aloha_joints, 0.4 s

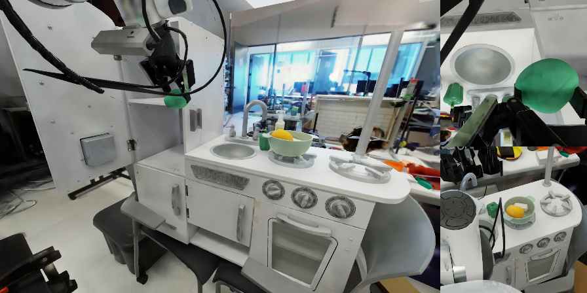R joints 1 7 7 -123 8 159 -6, 673 104 180, 49 14 -86, -16 99 7, 57. Camera 349 -269 209, 77 55 -32, 59 -81 2
[0.026, 0.122, 0.124, -2.140, 0.136, 2.778, -0.097, 0.64]

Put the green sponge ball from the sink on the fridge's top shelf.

[0.118, 0.043, 0.231, -2.221, 0.204, 2.925, -0.085, 0.18]
